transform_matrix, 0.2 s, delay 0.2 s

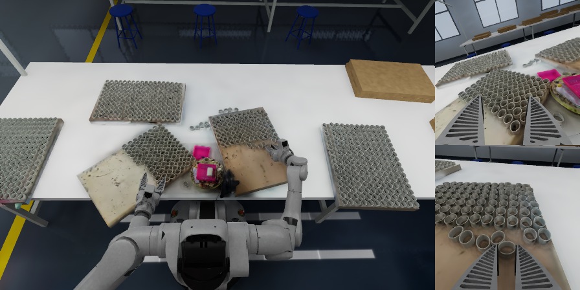R 643 -379 63, 76 22 -61, 28 -96 0, 31. L 368 260 195, 92 -1 -39, -12 -95 -27, 84. Camera -168 -18 1261, 57 -3 -82, -1 -100 2
right matrix: 0.589 0.280 0.758 0.643 0.175 -0.960 0.218 -0.379 0.789 0.005 -0.615 0.063; gripper: 0.031
left matrix: 0.367 -0.122 0.922 0.368 -0.298 -0.955 -0.008 0.260 0.881 -0.272 -0.386 0.195; gripper: 0.084

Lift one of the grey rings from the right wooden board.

right matrix: 0.589 0.307 0.748 0.635 0.191 -0.952 0.241 -0.378 0.786 0.001 -0.619 0.084; gripper: 0.027
left matrix: 0.369 -0.393 0.842 0.395 -0.432 -0.875 -0.218 0.216 0.823 -0.284 -0.493 0.181; gripper: 0.073
